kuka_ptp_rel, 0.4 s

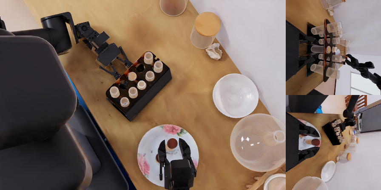R joints -29 -82 82 -120 -39 -7 9, 287 -168 126, 35 74 -58, 91 -42 0, 42. L joints 8 20 -11 -67 3 -32 -61, 297 91 19, 25 -93 -27, -96 -26 0, 28. Camera 162 -205 1203, 11 19 -97, 86 -51 0

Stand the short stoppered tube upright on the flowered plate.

R: PTP_REL {A1 -3.88, A2 -2.56, A3 -3.22, A4 -9.76, A5 -2.49, A6 11.15, A7 1.29}
R: GRIP(42.1)
L: PTP_REL {A1 1.95, A2 1.10, A3 0.39, A4 -5.21, A5 0.69, A6 3.18, A7 0.22}
L: GRIP(0.0)
